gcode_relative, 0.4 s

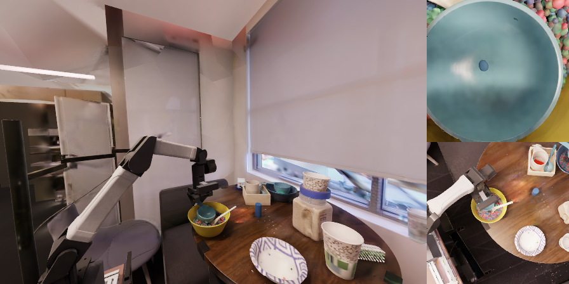R 417 153 57, 1 -10 -99, -100 -9 0, 37. Camera 216 -459 401, 44 90 -7, 90 -44 -2

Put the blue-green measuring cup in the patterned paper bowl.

G91 G1 X0.5 Y0.5 Z1.3 A0.1 B-0.1 C-0.2 S0.0
